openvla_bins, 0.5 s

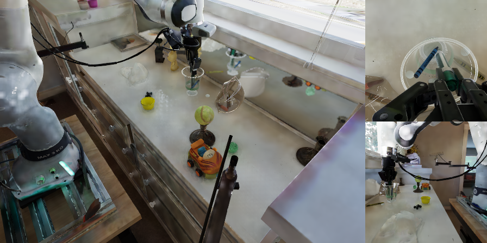R 46 -220 936, 6 71 70, -31 -65 69, 17. Camera 587, 0 -73 -69

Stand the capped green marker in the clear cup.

128 128 128 128 127 128 85
